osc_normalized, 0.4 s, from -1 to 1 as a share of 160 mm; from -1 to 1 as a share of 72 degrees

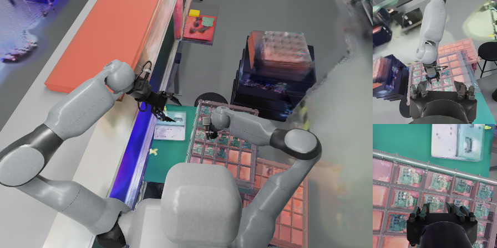R 538 -128 108, 22 6 -97, 97 7 22, 43. L 427 49 485, 7 -65 -75, -92 25 -30, 73. Camera -49 -9 1244, 49 2 -87, 7 -100 2

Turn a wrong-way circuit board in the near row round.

[0.156, -0.238, -0.026, 0.121, 0.003, -0.551, 0.02, 0.000, 0.000, 0.000, 0.000, 0.000, 0.000, -0.66]
